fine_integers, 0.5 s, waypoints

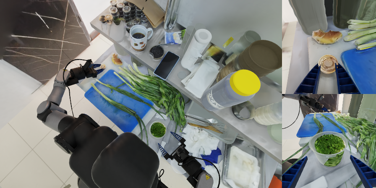R 240 -133 81, 16 94 -29, 99 -17 0, 102. L 362 551 47, 87 -27 -42, -30 -95 0, 30. Camera 139 -13 1014, 24 19 -95, 63 -78 0
24003,-13297,8063,-15690,-13205,-11605,10174,36175,55095,4703,24905,-3773,15884,3003

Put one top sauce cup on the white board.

24002,-13296,8063,-15672,-13212,-11600,10220,36124,55034,3751,24904,-3782,15858,2371
